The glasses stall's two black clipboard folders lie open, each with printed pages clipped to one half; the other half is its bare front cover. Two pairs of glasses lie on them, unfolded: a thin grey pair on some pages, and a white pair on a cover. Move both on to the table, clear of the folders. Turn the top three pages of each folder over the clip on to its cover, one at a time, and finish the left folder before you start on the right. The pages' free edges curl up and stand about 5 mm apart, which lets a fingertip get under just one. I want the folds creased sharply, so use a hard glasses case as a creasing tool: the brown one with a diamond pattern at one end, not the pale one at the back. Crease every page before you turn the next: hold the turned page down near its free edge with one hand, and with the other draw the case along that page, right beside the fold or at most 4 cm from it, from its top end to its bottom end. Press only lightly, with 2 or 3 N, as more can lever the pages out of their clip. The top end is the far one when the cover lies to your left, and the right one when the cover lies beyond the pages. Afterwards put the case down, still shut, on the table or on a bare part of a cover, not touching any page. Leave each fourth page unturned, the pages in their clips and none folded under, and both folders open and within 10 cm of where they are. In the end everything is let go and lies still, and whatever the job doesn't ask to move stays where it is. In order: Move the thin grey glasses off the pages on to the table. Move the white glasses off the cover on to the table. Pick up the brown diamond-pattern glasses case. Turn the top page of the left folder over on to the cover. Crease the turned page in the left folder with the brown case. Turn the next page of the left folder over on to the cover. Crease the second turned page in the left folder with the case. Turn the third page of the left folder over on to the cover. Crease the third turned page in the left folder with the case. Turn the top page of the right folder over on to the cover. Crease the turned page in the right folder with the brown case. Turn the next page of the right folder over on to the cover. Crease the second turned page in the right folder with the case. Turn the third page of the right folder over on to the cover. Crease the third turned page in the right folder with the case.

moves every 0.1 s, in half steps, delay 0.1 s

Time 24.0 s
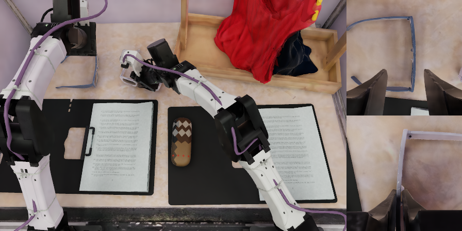C566 R459705375424560527527492596007 L422679392491578562599510501046

hold
R502502498
R504502496
R504502496
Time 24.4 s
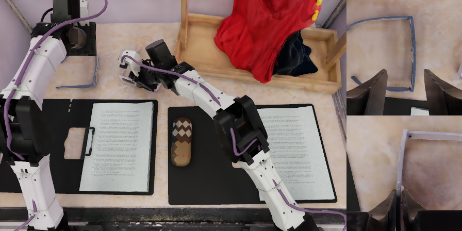C566 R459705375425560529529490595007 L422679392491578562599510501046

R504502496
R504502496
R504502496
R504502496
R504502496
R504502496
R504502496
R504502496
R504502496
R504502496
R504502496
R502502496
R502502498498498500540
R502502498498498500540
R504482498500498502540
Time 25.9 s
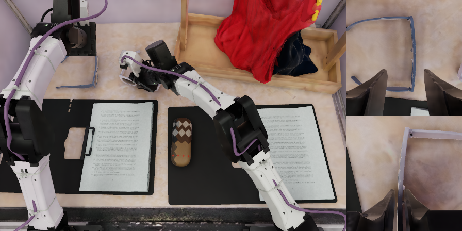C566 R460707374426561527529492595028 L422679392491578562599510501046

R497452510508498508540
R504416506507498510539
R508380504509498515526
R508346504511496519500
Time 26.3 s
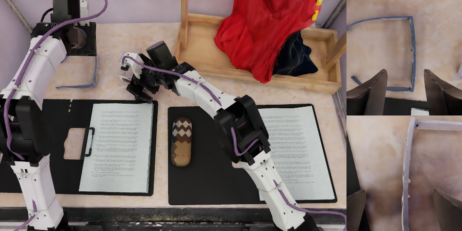C566 R461707372427563526529494596085 L422679392491578562599510501046

R504314508515496525500
R508306508518506529500
R516314503520514529500
R523360489519530527500
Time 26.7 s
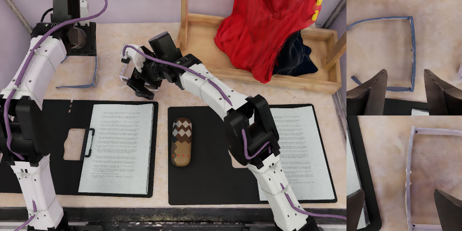C566 R464693369426562525529496596087 L422679392491578562599510501046

R519392491521542525500
R518418497523552523500
R512424503525556523500
R504420502529558526500
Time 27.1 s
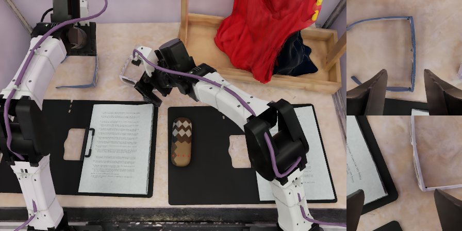C566 R473690360432564537546498589087 L422679392491578562599510501046

R504412504531560526500
R508406508533562528500
R509404511533562528500
R514410509533564528500
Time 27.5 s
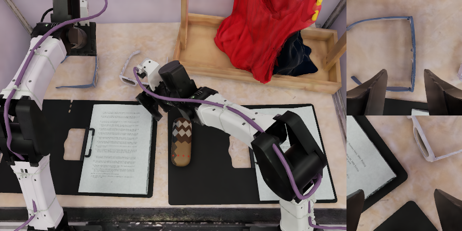C566 R478692352444564553566495575087 L422679392491578562599510501046

R514416507531564528500
R516420503529564528500
R518422501529564528500
R520424499529566528500
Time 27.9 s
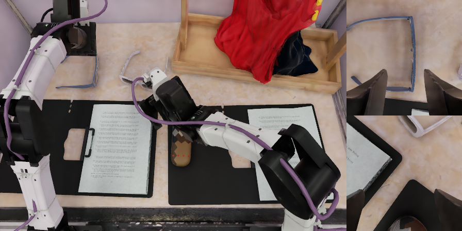C566 R484692346461562568583491556087 L422679392491578562599510501046

R522428495527566527500
R522432493527566527500
R527438489525566527500
R535454482523568525500
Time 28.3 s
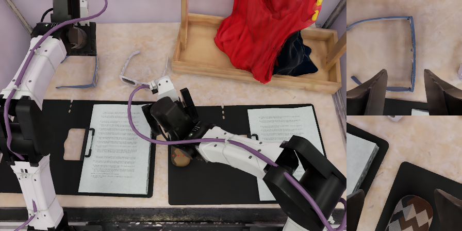C566 R489691340479558579594490532087 L422679392491578562599510501046

R541468474521568523500
R542496470519556521500
R542518470517546519500
R529514484517532519500
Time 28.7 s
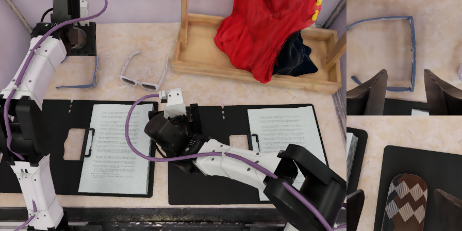C566 R495694333499555584599490508087 L422679392491578562599510501046

R512496499519524519500
R489470515521518521500
R479460523521514521500
R479460525519510519500
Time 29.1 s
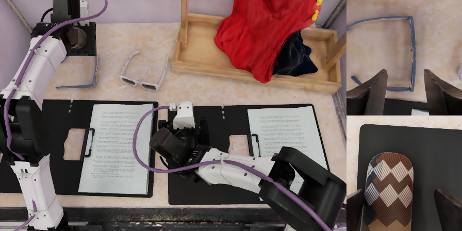C566 R501700328506555583599490499087 L422679392491578562599510501046

R479460525519508519500
R477462523519508517500
R477462523517508517500
R479464521515506517500
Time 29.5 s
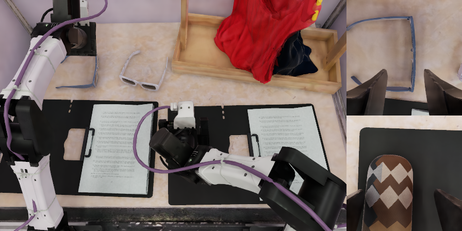C566 R501699329507553584600492497087 L422679392491578562599510501046

R481470519513504513500
R483474515509502511500
R485480511506500508500
R490486505
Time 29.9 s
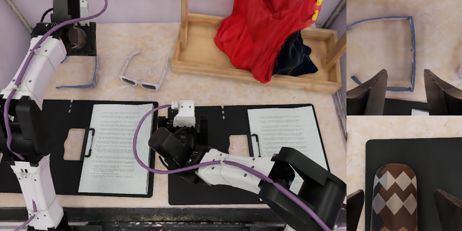C566 R500696331507549587600497494087 L422679392491578562599510501046

R492490504
R496494500
hold
hold
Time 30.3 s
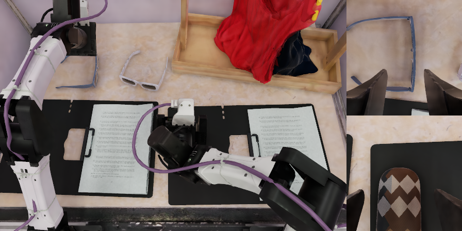C566 R498695331506548588600499494087 L422679392491578562599510501046

hold
R500504498
R500506498
R500506498
R500506498
R500506498
R502506498
R502506498
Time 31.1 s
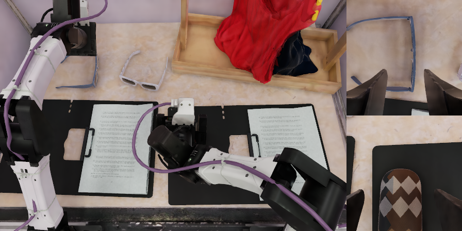C566 R498694332505548588600500494087 L422679392491578562599510501046

R502506498
R502504498
R502504498
hold
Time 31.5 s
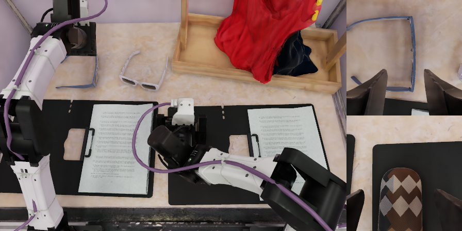C566 R498694331505548587600499495087 L422679392491578562599510501046

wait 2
R502518500
R502530500
R502540500500502498500
R502540498
R506548496
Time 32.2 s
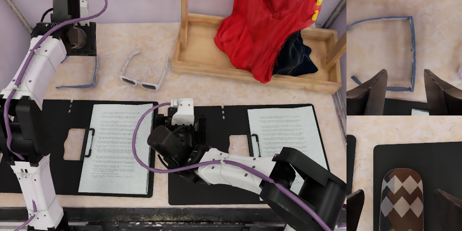C566 R498695332505548588600500495087 L422679392491578562599510501046

R506542496
R506542496
R508544494
R508546494
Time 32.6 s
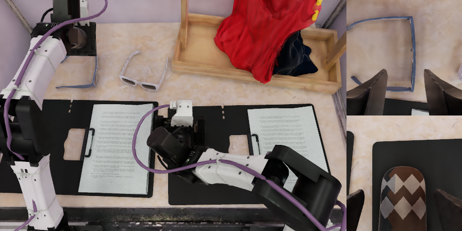C566 R497698332505548588600499495087 L422679392491578562599510501046

R508546494
R508540494
R508534494
R508528494
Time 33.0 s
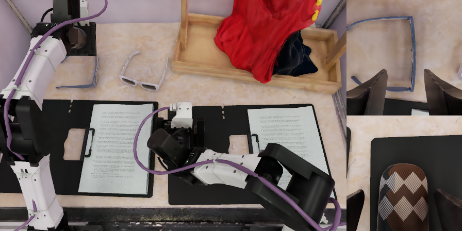C566 R497701332505548587600499495087 L422679392491578562599510501046

R508526494
R510526495
R510526495
R510524495
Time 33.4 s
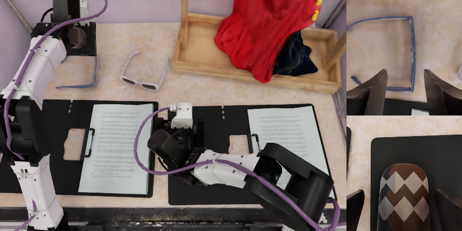C566 R497702332505548588600499495087 L422679392491578562599510501046

R506514496
hold
R500496500
R500496500
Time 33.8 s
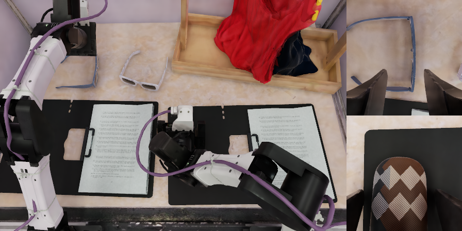C566 R498705331506549587600498495087 L422679392491578562599510501046

hold
hold
hold
hold
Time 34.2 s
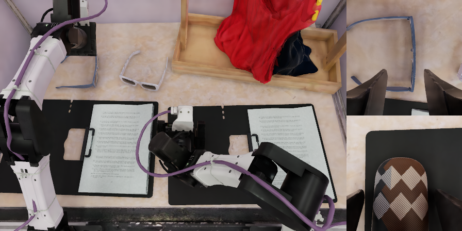C566 R498704331506548587600499494087 L422679392491578562599510501046

hold
hold
R502500500500500500460
R502500500500500500460
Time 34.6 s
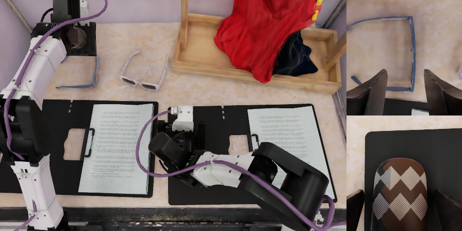C566 R498704331506548587600499494081 L422679392491578562599510501046

R502500500500500500460
R500500500500500500460
R500500500500500500460
R500500500500500500460
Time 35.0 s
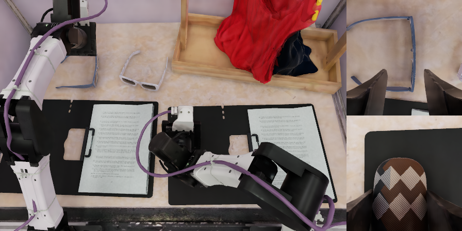C566 R498704331506548588600499494061 L422679392491578562599510501046

hold
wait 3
R500478500 L521504479506502504472
R500456500 L540508458510504509472
R500434500 L557506439513506511480
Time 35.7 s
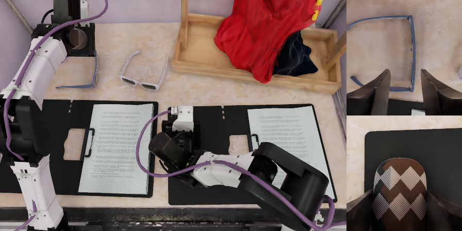C566 R498704331506548587600498494061 L422681390491579561599511500029

R498430502 L552480463522504509500
R496414506502498504490 L547462476530502510500
R496406508504494506490 L541466478531498512500
R502400506502492504490 L542482462529498514500
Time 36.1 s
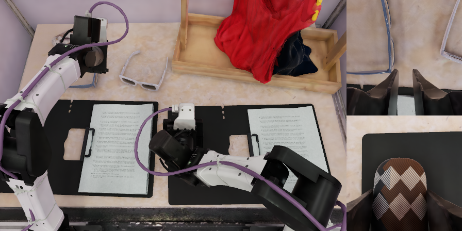C566 R500699330507549587600496494061 L433683379492576564599516494018

R502412508502492504490 L534486470523496511500
R514428507498484504490 L544484470525498511500
R526444503496476502490 L542482470528496509500
R542450502494468500490 L544488456527496511500
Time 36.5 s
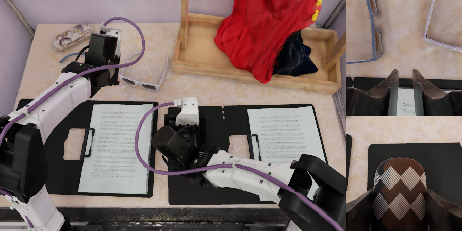C566 R501689329504549587600498497061 L441685372490571570597523491018

R536460500494472500490 L532484468524494509500
R526460501496468502490 L540482470526496509500
R520464501496464504490 L540484466526496509500
R532468496494462502490 L543492452525496511500
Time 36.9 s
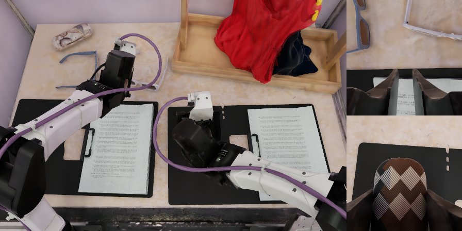C566 R509685329496552585600496507061 L449685364489565575595529489018

R526466501498468504490 L532490462522494509500
R520458501500464506490 L538486464524494509500
R520464495498460504490 L536486464526492509500
R532468494496458502490 L539492450527494511500
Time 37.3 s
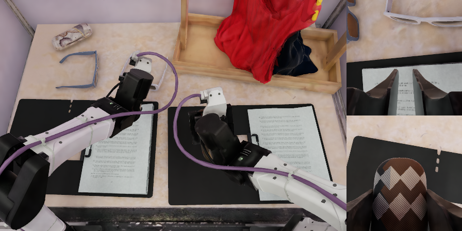C566 R516682328486554583598497518061 L457687355488559580593535487018

R522470495498464502490 L532492460522494509500
R521470491498462502490 L534490460524494507500
R521474487496458500490 L534486460526492507500
R533474486494456500490 L537494448526492509500
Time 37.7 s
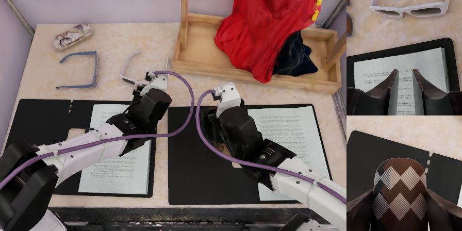C566 R523679328476556579596499529061 L466688347489552585590542487018

R525474489496464502490 L530496456520492509500
R503478488498468502490 L530508460520492509500
R483486489500474502490 L524524463520490509500
R478484493502478504490 L520538463517490511500
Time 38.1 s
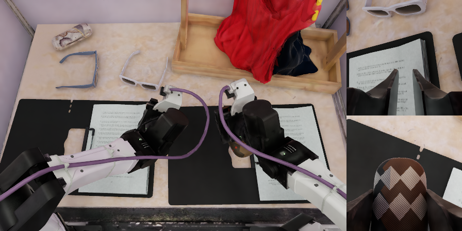C566 R530678327470559575593499538061 L474686339490544589588545488018

R482480499504484504490 L514558469513492513500
R486478501506488504490 L501558484510490509500
R486478503506490504490 L490554495510488505500
R490478505506494504490 L486538503508488502500
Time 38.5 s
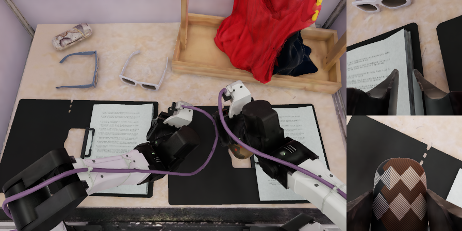C566 R528678326466560572590499543061 L479693334490540591586550488018

R494480506506496504490 L488534501508490502500
R496484508504500504490 L488530501506490502500
R498486508 L488534501506490502500
R499488510 L484536499504492504500
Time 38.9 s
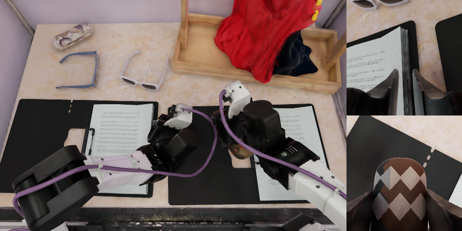C566 R527677325463559571589500546061 L479697335489538592587549491018

R502490508 L484536499504492504500
R502496506 L484534499504492504500
R502500504 L486534499504492504500
L484528499504492506500
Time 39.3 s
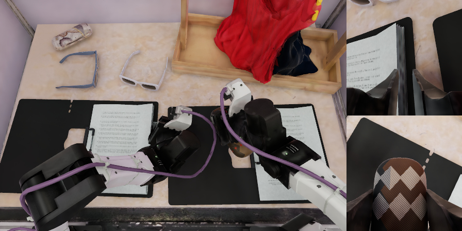C566 R527676326463558572589500546061 L479700335488538592587549491018

L482524499502492506500
L482518499502492506500
L482516499502492506500
L484516497502492506500
L484516497502492506500
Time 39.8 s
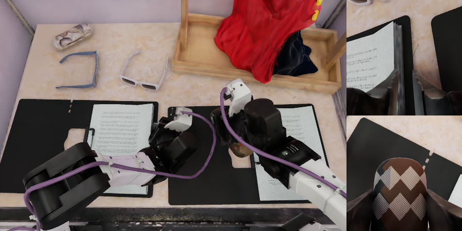C566 R527676326463558572589500546061 L479701335488538592587549491018

L486514497502494506500
L488508499502496504500
L492502500
L496500500
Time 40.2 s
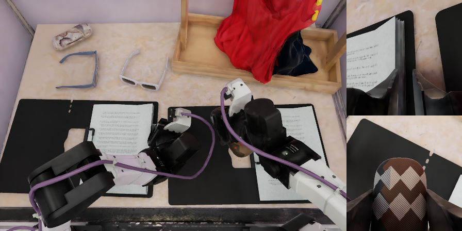C566 R527676326463558573589500546061 L478703335485537592586551494018

hold
hold
hold
hold
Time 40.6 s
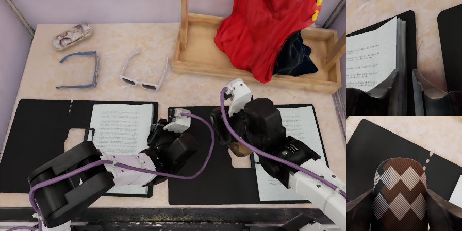C566 R527676326463558572589501546061 L477703335484536592586551494018

hold
hold
hold
hold
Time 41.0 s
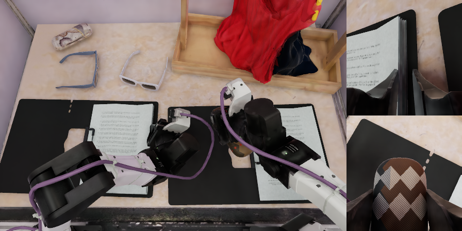C566 R527676326463558572589501546061 L477703335484536592586551495018

hold
hold
hold
hold
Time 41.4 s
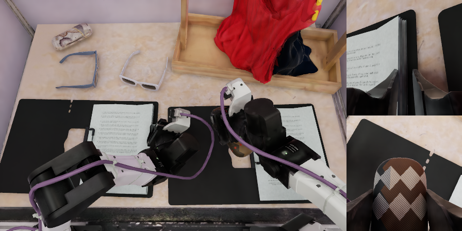C566 R527676326463558572589501546061 L477703335484536592586551495018

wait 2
L508502500
L512504499
L514504501
L516504501
L520502503
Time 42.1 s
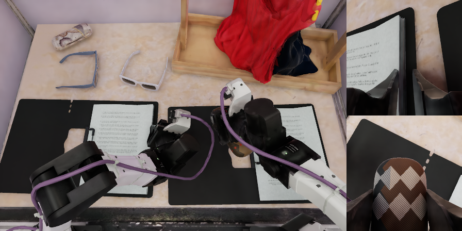C566 R527676326463558572589501546061 L477705334484537592585552494018

L520502503
L518502503
L514504505
L500500500500500500500
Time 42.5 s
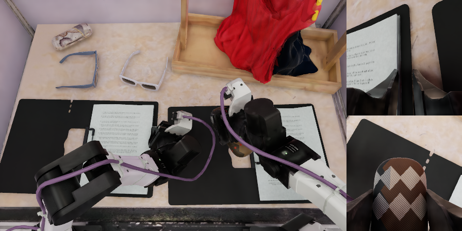C566 R527676326463558572589501546061 L478706334484537592585553493018

hold
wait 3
L502478500
L506458502500500498500
L506444504500498496500
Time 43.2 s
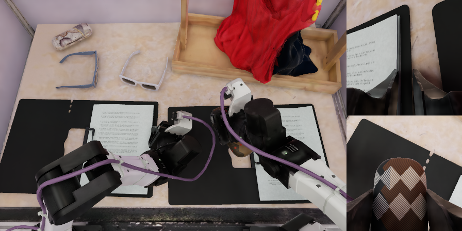C566 R527676326463558572589501545061 L478706334484537592585553493018

L506430506502498494500
L506436508504498492500
L502450508505498490500
L498472508502500492500
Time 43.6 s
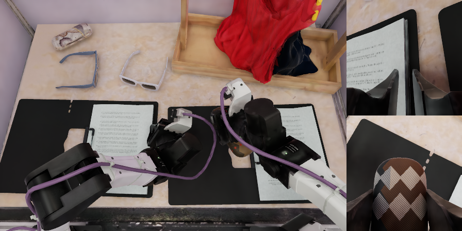C566 R527676326463558572589501545061 L477701334484537591584553493018

L494488506
L490494505
L488496505
L487496509502500494500
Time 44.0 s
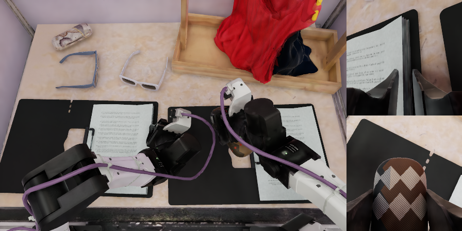C566 R527676326463558572589501545061 L476701333484537591584553493018

L489496509502500494500
L491496510502500494500
L495494510502500494500
L497492510502500494500
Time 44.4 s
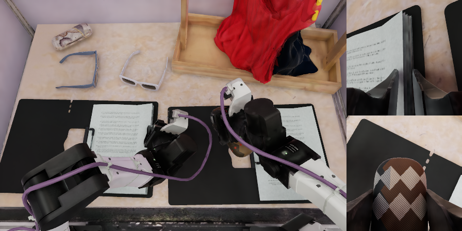C566 R527676326463558572589501545061 L475702333484537592585553493018

L499492510
L498492508
L498492506
L498494506
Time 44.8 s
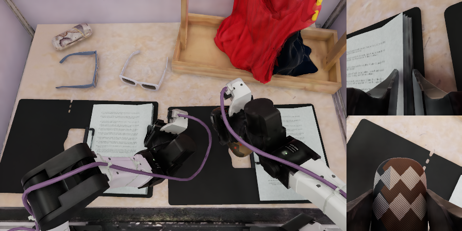C566 R527676326463558572589501545061 L475702334485536592585552494018

L498494506
L500492504
L502492502
L502492500
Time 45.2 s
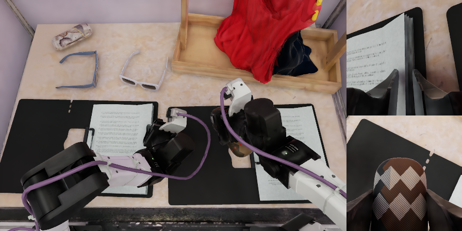C566 R527676326463558572589501545061 L474702334484537592585552494018

L502492500
L502494500
hold
hold
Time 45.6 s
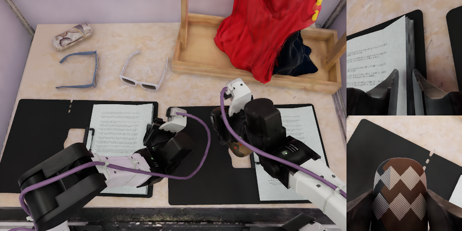C566 R527676326463558572589501545061 L474701334485537592586551494018

hold
L494500504500498500500
L488500507500496500500
L483500511500494500500
L479500515500492500500
L479500513500492500500
